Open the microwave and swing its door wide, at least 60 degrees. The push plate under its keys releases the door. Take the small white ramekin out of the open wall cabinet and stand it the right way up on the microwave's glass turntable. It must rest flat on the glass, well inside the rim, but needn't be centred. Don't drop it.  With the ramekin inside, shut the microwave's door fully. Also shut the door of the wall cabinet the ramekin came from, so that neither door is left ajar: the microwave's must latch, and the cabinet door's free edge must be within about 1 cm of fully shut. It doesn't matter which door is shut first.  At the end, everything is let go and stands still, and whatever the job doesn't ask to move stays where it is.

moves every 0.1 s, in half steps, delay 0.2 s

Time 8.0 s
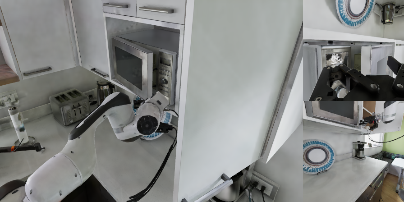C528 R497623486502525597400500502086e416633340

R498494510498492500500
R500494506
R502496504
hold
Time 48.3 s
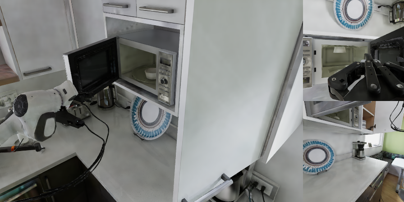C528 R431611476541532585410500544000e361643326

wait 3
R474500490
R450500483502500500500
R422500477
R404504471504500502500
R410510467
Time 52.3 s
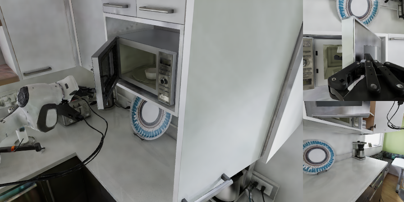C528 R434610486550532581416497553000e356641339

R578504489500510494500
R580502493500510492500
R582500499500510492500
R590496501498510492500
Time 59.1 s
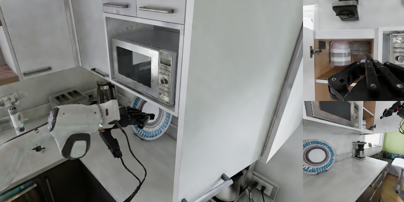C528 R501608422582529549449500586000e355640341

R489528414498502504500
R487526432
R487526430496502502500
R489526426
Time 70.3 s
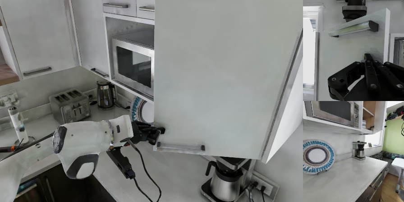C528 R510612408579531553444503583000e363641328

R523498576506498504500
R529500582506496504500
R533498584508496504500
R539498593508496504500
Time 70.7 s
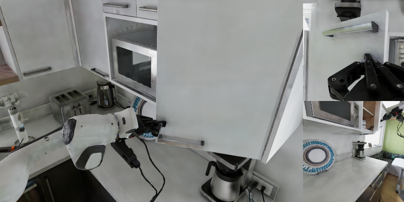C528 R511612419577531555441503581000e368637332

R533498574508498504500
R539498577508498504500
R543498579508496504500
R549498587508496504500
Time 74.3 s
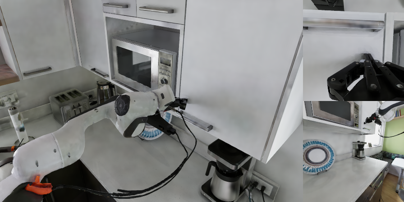C528 R537611461571531564432502574007e401628357

R441512451502500504540
R429518441502500504540
R425524437500502504540
R435530443500502504538
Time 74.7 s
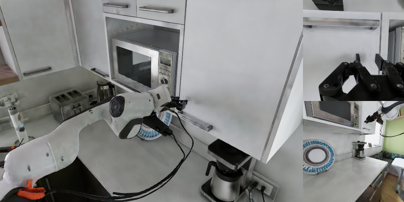C528 R532609457570529565432501573044e397628353

R435530445500504506529
R441530449500504506520
R447530453500504506511
R451530459500504506500
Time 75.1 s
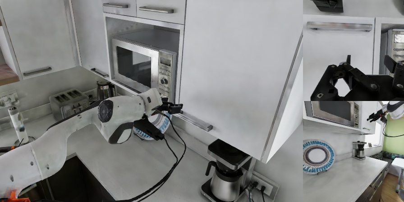C528 R524609451570529566431502573080e390629346

R464530467500504508500
R468530470500504508500
R474530472500504508500
R476528474498504508500
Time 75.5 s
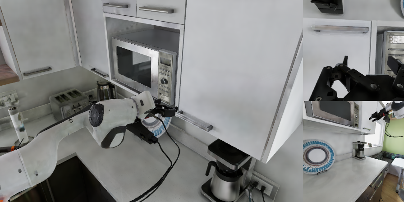C528 R518609447570528566431502572087e385630342

R476528474498506508500
R474526474498506508500
R474526474500506508500
R478526476500504508500
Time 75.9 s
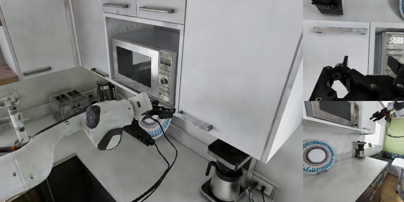C528 R516609445570528566431502572087e383631340

R484526480500504506500
R488526482498504506500
R492526486498504506500
R494526486498504506500
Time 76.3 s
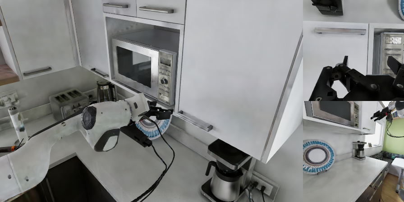C528 R514609443570528566431501573087e381632338

R494524488500504506500
R494520488500504506500
R494514492
R496506496
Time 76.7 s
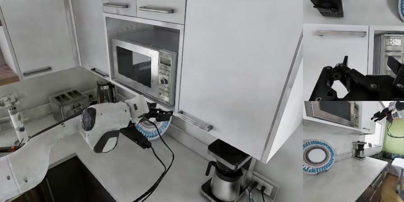C528 R513611442570529565432501573087e380632338

hold
hold
hold
hold
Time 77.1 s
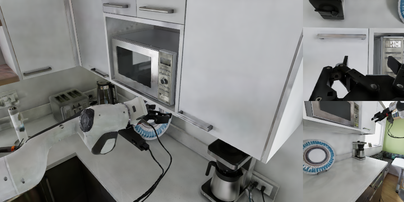C528 R512613441570530564432500574087e378632338

hold
hold
hold
hold
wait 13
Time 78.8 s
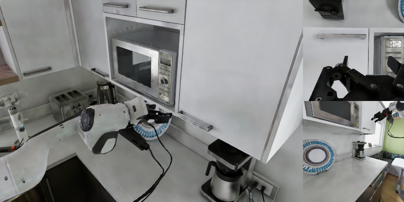C528 R513612442570530564433500574087e379632338

hold
hold
hold
hold
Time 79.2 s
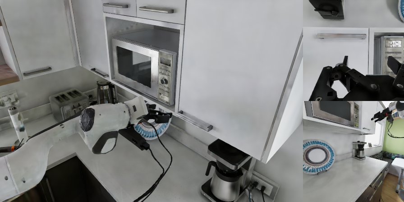C528 R513612442570530564433500574087e379632338

hold
hold
hold
hold
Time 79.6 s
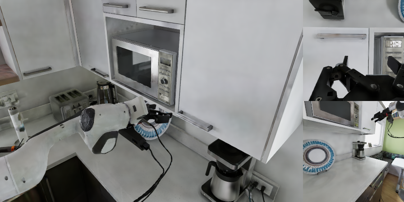C528 R513612442570530564433500574087e379632338

hold
hold
hold
hold
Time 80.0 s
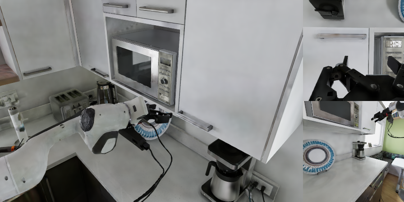C528 R513612442570530564433500574087e379632338

done
